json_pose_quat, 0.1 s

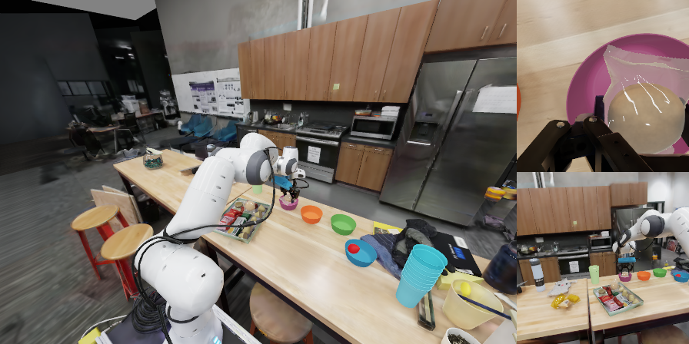R 732 9 50, -1 0 -100, 34 94 0, 59. Camera -127 -335 701, 75 49 -44, 52 -85 -5
{"arm": {"position": [0.732, 0.009, 0.050], "rotation": [0.005, -0.174, -0.985, 0.000], "gripper": 0.059}}

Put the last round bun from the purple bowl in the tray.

{"arm": {"position": [0.728, 0.009, 0.097], "rotation": [0.005, -0.172, -0.985, 0.000], "gripper": 0.020}}
